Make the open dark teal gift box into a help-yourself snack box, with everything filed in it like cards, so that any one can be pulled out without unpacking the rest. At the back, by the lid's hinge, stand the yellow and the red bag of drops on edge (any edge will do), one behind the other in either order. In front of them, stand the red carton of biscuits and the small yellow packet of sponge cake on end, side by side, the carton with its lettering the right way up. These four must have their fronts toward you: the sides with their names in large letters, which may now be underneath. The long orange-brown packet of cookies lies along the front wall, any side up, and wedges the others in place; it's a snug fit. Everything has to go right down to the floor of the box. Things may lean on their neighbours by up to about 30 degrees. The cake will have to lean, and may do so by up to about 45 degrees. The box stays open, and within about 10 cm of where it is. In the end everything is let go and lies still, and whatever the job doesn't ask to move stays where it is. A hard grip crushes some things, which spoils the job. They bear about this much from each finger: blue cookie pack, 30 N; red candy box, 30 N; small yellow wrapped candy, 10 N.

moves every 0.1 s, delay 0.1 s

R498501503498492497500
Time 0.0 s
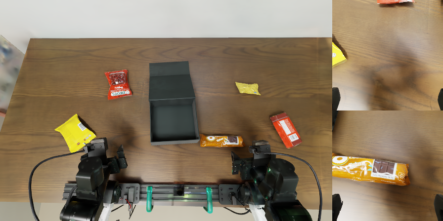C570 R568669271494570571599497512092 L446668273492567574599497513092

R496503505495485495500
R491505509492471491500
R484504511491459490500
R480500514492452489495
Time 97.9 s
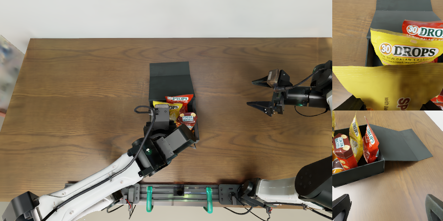C570 R566637314420551532533492594074 L493656297493569572600501508041

R505499504 L497498502503495499500
R503500503 L497499502503497500500
R502501501 L497499501502497501500
L497499501502498501500
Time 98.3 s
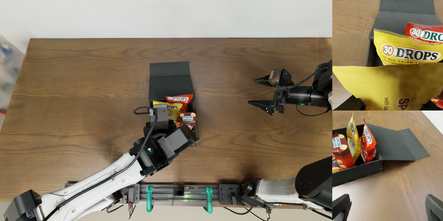C570 R567636315421551534534491594074 L493656297492568573599499511041

L498500501
hold
hold
hold
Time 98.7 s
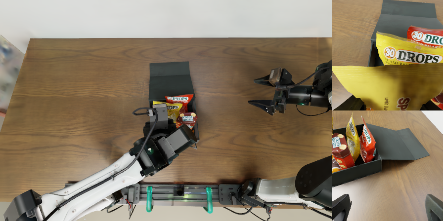C570 R567636315421551534535491593074 L492655298491567574599500512041

hold
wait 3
L500516503
L500530506501500502500
L496545506500500505500
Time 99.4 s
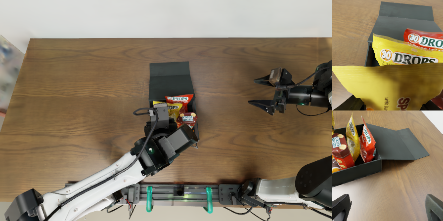C570 R567636315421551534535491593074 L495657299494565576599495512041

L492548504498500507500
L490534503498500507500
L489528503499500506500
L490524504500500504500
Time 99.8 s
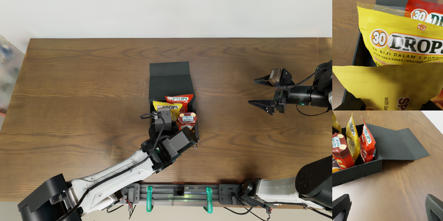C570 R567636315421551534535491593074 L496669301492565576599498512041

L489522503499500505500
L488521502498500505500
L490518502498500504500
L490518501498500504500
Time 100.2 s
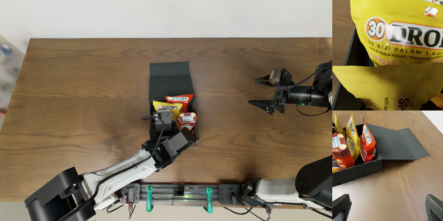C570 R567636315421551534535491593074 L495674302492564576599498512041

L490515500498500504500
L490514500498500504500
L490514501498500503500
L490515501498499503500
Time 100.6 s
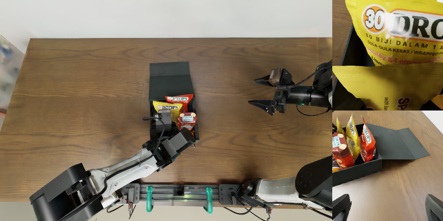C570 R567636315421552534535492593074 L495677302492564576599499511041

L490516500498500503500
L491514500498500503500
L490511499498500503500
L490509499498499503500
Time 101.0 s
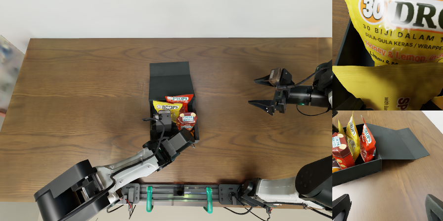C570 R567636315421552534535492593074 L495679302492564576599499511041

L490507500498499503500
L491507500498499503500
L491506500498499503500
L492506499498500502500
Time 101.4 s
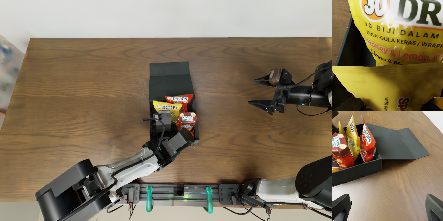C570 R567636315421552534535491593074 L494680302491564576599500512041

L494504499
L496504498
L498503498
L499502498
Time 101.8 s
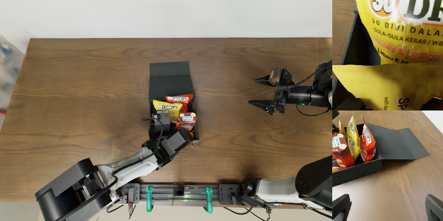C570 R567636315421552534535491593074 L493680303490564576599501512041

L499502498
L499502498
L500502499
L500502499
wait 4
L500501499499500500519
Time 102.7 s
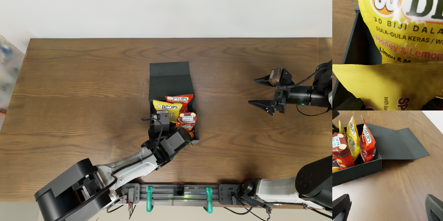C570 R567636315421552534535491593074 L493681303490565576599502512041

L500501499499500500519
L502498501501500500509
L501497502
L501497501
